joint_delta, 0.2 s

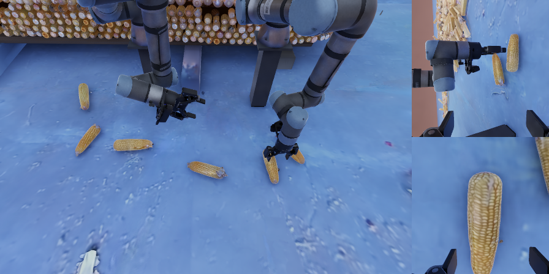R joints -252 -158 -117 4 90 191, -477 -324 93, 1 0 -100, 12 -99 0, 88. L joints 111 -149 -127 39 149 37, -414 41 359, 4 -90 -44, -2 44 -90, 88. Camera -1083 25 1047, 61 -1 -79, 0 -100 1

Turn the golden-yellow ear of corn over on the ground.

R485501506498499494500
